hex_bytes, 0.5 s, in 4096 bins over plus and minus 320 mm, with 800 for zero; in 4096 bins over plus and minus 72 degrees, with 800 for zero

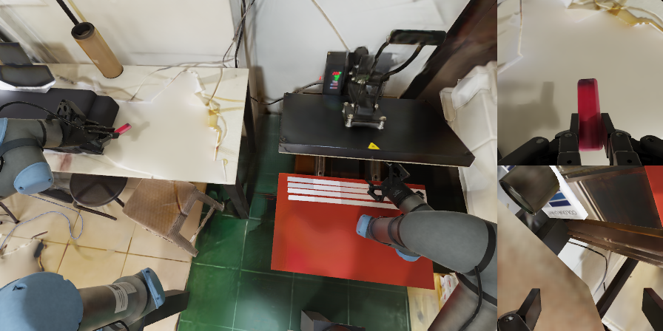R 412 997 370, -34 43 84, -58 61 -54, 87. L -506 757 437, 43 79 43, 71 0 -70, 22. Camera 1183, -7 92 38, 100 7 0

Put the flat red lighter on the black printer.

9A060A9F08D38ABBF20006BA4CD68C90E8256CBFEC
